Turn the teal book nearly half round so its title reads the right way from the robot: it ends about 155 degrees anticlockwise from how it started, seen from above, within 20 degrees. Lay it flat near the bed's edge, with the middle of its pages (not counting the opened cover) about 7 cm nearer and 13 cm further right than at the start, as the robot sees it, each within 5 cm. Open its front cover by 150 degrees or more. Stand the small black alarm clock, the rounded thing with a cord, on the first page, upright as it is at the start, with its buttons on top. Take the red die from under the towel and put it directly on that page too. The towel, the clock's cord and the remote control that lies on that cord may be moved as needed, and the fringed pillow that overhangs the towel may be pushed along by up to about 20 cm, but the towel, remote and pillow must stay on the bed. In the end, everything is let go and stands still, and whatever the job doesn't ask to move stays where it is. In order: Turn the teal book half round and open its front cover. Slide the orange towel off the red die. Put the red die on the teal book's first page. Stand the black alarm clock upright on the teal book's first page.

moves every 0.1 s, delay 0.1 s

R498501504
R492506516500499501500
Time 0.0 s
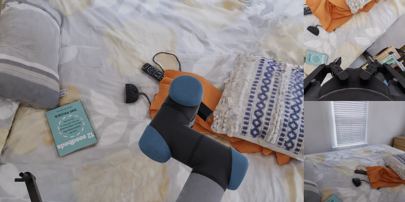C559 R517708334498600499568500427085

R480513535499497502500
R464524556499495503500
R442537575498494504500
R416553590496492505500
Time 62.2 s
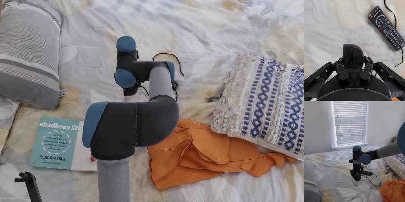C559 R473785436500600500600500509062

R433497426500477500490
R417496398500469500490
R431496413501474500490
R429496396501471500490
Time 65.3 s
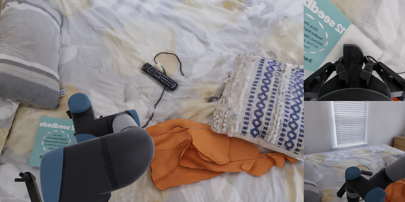C559 R435789374500600501578500563064

R501505498499500500520
R501504498499500500505
R501504499
R501503499
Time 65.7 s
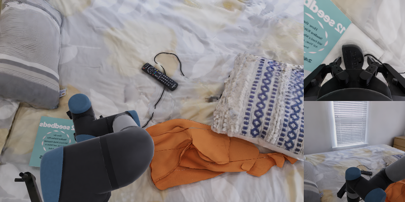C559 R435790374500600501577500563085

hold
hold
hold
hold
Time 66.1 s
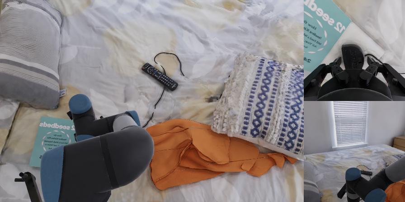C559 R436790373500600500577500563085

hold
R499493500
R499487500
R499481500
R499476501
R499473501
R499473502
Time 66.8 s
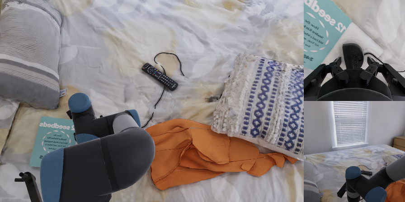C559 R436788373500600500577500563085

R499473501
R499472500
R499472499
R498472498
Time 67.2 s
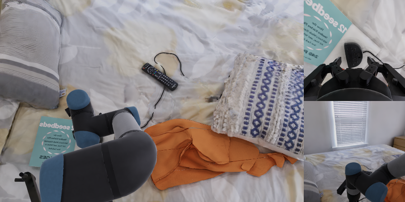C559 R436782373500600500577500563085

R498472497
R498472496
R497472495
R497473494
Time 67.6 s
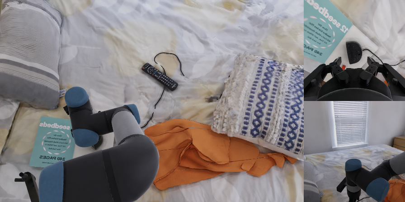C559 R436776372500600500578500563085

R497478496
R498484498
R498489499
R498492500
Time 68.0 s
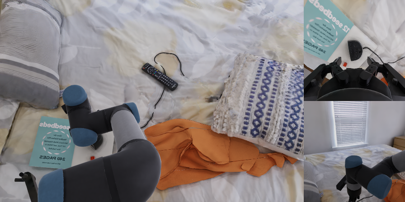C559 R436772370500600500578500563085

R498494501
R498495501
R499496501
R499497501
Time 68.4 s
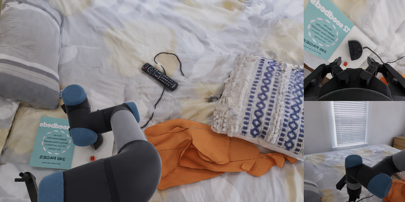C559 R435771370500600500578500563085

hold
hold
hold
hold
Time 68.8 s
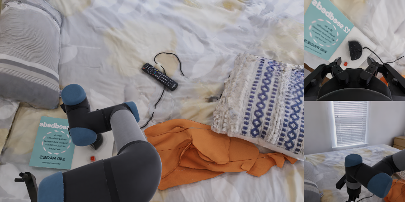C559 R435770370500600500577500563085

hold
hold
hold
hold
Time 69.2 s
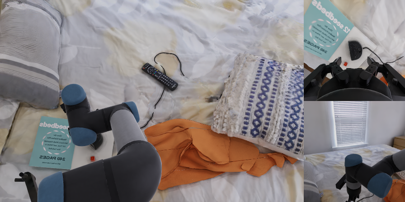C559 R435770370500600500577500563085

hold
hold
hold
hold
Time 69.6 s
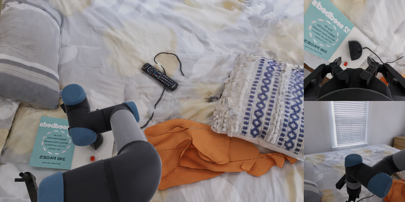C559 R435770370500600500577500563085

hold
hold
hold
hold
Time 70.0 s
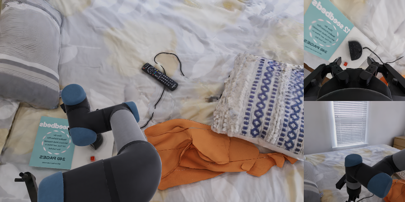C559 R435770370500600500577500563085

done
